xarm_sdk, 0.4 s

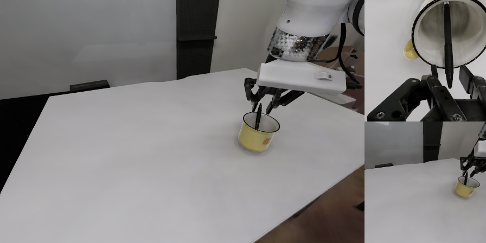R 481 -40 104, 18 -19 -97, 71 70 -1, 36. Camera 257 348 333, 70 -38 -60, -46 -89 2
arm.set_servo_cartesian([480.6, -40.4, 104.0, -179.7, 15.0, 134.6])
arm.set_gripper_position(351)

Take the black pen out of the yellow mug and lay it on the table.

arm.set_servo_cartesian([482.0, -39.2, 104.6, -180.2, 15.3, 134.6])
arm.set_gripper_position(0)
